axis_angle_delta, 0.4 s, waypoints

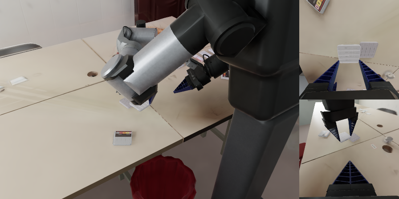R 300 64 58, 33 79 -52, 92 -38 1, 0. L 334 200 51, 1 -3 -100, 97 22 0, 67. Camera -401 645 727, 66 -42 -62, -54 -84 1

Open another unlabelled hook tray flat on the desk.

right position: -1.3 5.5 -1.7; rotation: 0.87 0.47 0.13 0.7
left position: -1.9 -0.7 -2.1; rotation: -0.20 -0.02 -0.98 5.7; gripper: 5.4
